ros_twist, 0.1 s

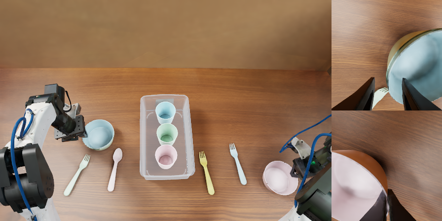R 263 -488 40, -7 20 -98, 23 -95 -21, 4. L 400 279 64, 2 -20 -98, 20 -96 20, 35. Camera 37 -8 933, 48 -2 -88, -1 -100 2

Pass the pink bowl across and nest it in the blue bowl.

right_twist: {linear: {x: 0.015, y: 0.025, z: 0.172}, angular: {x: -0.03, y: -0.07, z: -0.01}}
right_gripper: {position: 0.000}
left_twist: {linear: {x: -0.036, y: -0.026, z: 0.174}, angular: {x: 0.02, y: 0.01, z: -0.06}}
left_gripper: {position: 0.036}
